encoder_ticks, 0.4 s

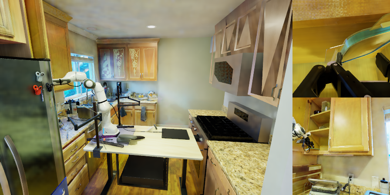R joints 16 16 21 -73 -41 126 53, 705 355 567, 76 0 -65, 7 99 8, 56. Camera -694 1546 772, 12 -97 -20, -99 -12 0
2226,2225,2292,1215,1586,3485,2654,56

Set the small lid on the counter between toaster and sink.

2213,2195,2295,1131,1592,3555,2690,55
